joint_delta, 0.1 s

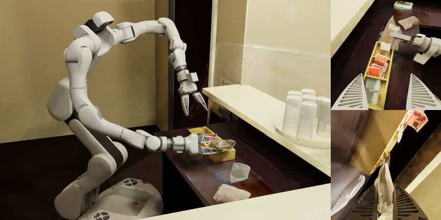R joints -46 -15 -17 -74 -111 4 -18, 686 -84 104, 90 43 -7, -19 53 82, 40. L joints -56 68 121 -129 -107 34 27, 515 100 195, 46 -35 -82, -61 -79 -1, 119. Camera 973 -1670 870, -32 88 -34, 94 34 0

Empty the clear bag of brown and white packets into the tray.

R495488485475461479516497 L500500500500500500500501
